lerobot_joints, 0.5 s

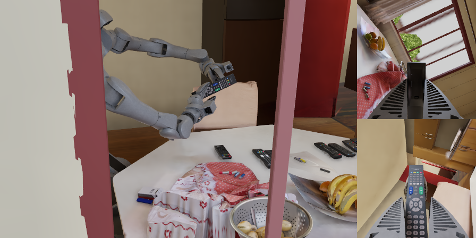R joints 18 -66 -107 -103 133 -5 53, 513 9 324, 34 91 25, 40 10 -91, 65. L joints -8 64 66 -82 -119 47 -43, 575 57 358, 25 -97 0, -40 -10 91, 40. Camera 549 -1768 834, -10 93 -34, 99 10 0
{"right_j1.pos": 17.6, "right_j2.pos": -66.0, "right_j3.pos": -106.9, "right_j4.pos": -103.1, "right_j5.pos": 133.0, "right_j6.pos": -5.0, "right_j7.pos": 53.3, "right_grip.pos": 54, "left_j1.pos": -7.7, "left_j2.pos": 64.3, "left_j3.pos": 65.8, "left_j4.pos": -81.8, "left_j5.pos": -119.4, "left_j6.pos": 47.1, "left_j7.pos": -43.1, "left_grip.pos": 33}

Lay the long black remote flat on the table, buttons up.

{"right_j1.pos": 18.0, "right_j2.pos": -65.5, "right_j3.pos": -106.6, "right_j4.pos": -103.5, "right_j5.pos": 133.7, "right_j6.pos": -4.5, "right_j7.pos": 52.3, "right_grip.pos": 36, "left_j1.pos": -7.7, "left_j2.pos": 64.4, "left_j3.pos": 65.8, "left_j4.pos": -81.8, "left_j5.pos": -119.4, "left_j6.pos": 47.0, "left_j7.pos": -43.1, "left_grip.pos": 0}
